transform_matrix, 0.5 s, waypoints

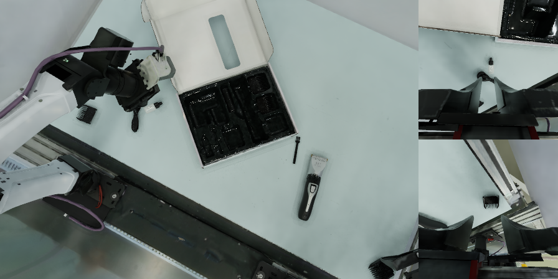R 166 -489 72, 13 -9 -99, -62 -78 -1, 71. L 265 265 86, 35 -26 -90, -60 -80 0, 31. Camera 148 3 757, 14 8 -99, 46 -89 0
right matrix: 0.774 -0.620 0.129 0.166 -0.613 -0.784 -0.093 -0.489 0.159 -0.007 -0.987 0.072; gripper: 0.071
left matrix: 0.717 -0.602 0.353 0.265 -0.540 -0.799 -0.265 0.265 0.441 -0.001 -0.897 0.086; gripper: 0.031

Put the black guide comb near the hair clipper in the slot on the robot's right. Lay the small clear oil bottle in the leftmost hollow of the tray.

right matrix: 0.825 -0.550 0.128 0.166 -0.544 -0.835 -0.079 -0.502 0.150 -0.004 -0.989 0.028; gripper: 0.072
left matrix: 0.736 -0.585 0.340 0.265 -0.526 -0.811 -0.255 0.250 0.425 0.009 -0.905 0.054
